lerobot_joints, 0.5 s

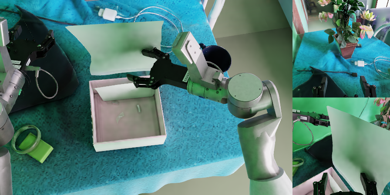R joints 22 22 -15 -102 10 37 50, 505 -23 223, 45 83 -33, 88 -48 0, 70. L joints -11 10 1 -116 -10 52 -4, 576 228 251, 95 -14 -26, -15 -99 1, 70. Camera 149 3 852, 39 -6 -92, -2 -100 5
{"right_j1.pos": 22.0, "right_j2.pos": 21.7, "right_j3.pos": -14.9, "right_j4.pos": -101.6, "right_j5.pos": 10.2, "right_j6.pos": 37.3, "right_j7.pos": 50.3, "right_grip.pos": 100, "left_j1.pos": -10.8, "left_j2.pos": 9.7, "left_j3.pos": 0.9, "left_j4.pos": -116.4, "left_j5.pos": -9.7, "left_j6.pos": 52.4, "left_j7.pos": -3.8, "left_grip.pos": 100}

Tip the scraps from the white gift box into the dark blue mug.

{"right_j1.pos": 24.9, "right_j2.pos": 27.8, "right_j3.pos": -17.3, "right_j4.pos": -102.5, "right_j5.pos": 10.2, "right_j6.pos": 38.9, "right_j7.pos": 58.1, "right_grip.pos": 87, "left_j1.pos": -10.8, "left_j2.pos": 9.7, "left_j3.pos": 0.9, "left_j4.pos": -116.4, "left_j5.pos": -9.7, "left_j6.pos": 52.4, "left_j7.pos": -3.8, "left_grip.pos": 100}
